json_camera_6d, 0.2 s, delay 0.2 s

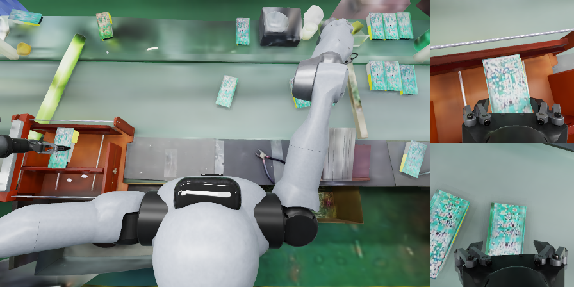R 428 -262 974, 0 41 91, -96 25 -11, 89. L -611 13 803, 28 4 96, 95 16 -28, 71. Camera 934, 0 -25 -97
{"right": {"position": [0.428, -0.262, 0.974], "rotation": [0.277, 0.878, -0.392, -0.961, 0.254, -0.110], "gripper": 0.089}, "left": {"position": [-0.611, 0.013, 0.803], "rotation": [0.161, -0.987, -0.010, 0.948, 0.157, -0.278], "gripper": 0.071}}

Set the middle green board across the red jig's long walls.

{"right": {"position": [0.431, -0.260, 0.983], "rotation": [0.271, 0.880, -0.391, -0.962, 0.248, -0.110], "gripper": 0.090}, "left": {"position": [-0.610, 0.013, 0.811], "rotation": [0.164, -0.986, -0.011, 0.947, 0.160, -0.278], "gripper": 0.054}}
